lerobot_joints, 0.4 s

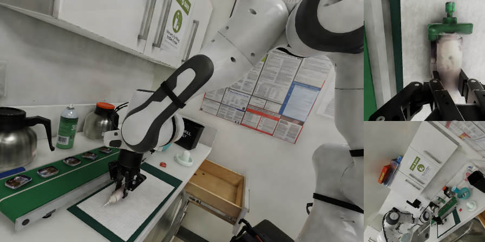R joints 45 26 -15 -128 14 153 -100, 479 257 21, 0 0 -100, -89 -46 0, 27. Camera 35 532 432, 69 -69 -23, -63 -72 29
{"j1.pos": 44.8, "j2.pos": 26.3, "j3.pos": -15.5, "j4.pos": -127.8, "j5.pos": 14.2, "j6.pos": 152.7, "j7.pos": -100.3, "grip.pos": 30}

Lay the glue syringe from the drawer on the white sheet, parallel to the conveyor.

{"j1.pos": 44.3, "j2.pos": 27.4, "j3.pos": -15.2, "j4.pos": -127.4, "j5.pos": 15.0, "j6.pos": 153.2, "j7.pos": -101.2, "grip.pos": 7}
